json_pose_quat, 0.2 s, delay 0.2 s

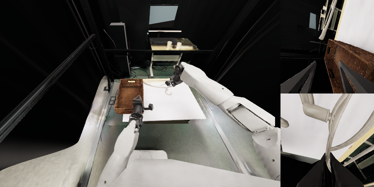R 684 -260 182, 7 -9 -99, 89 45 3, 12. L 500 65 221, 97 -12 -23, -25 -20 -95, 59. Camera 161 61 744, 60 0 -80, 1 -100 0
{"right": {"position": [0.684, -0.260, 0.182], "rotation": [0.056, 0.525, 0.849, -0.019], "gripper": 0.012}, "left": {"position": [0.500, 0.065, 0.221], "rotation": [0.353, -0.586, 0.523, -0.509], "gripper": 0.059}}

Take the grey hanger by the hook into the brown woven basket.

{"right": {"position": [0.684, -0.158, 0.207], "rotation": [0.035, 0.599, 0.800, -0.009], "gripper": 0.000}, "left": {"position": [0.535, -0.004, 0.223], "rotation": [0.465, -0.451, 0.581, -0.492], "gripper": 0.047}}
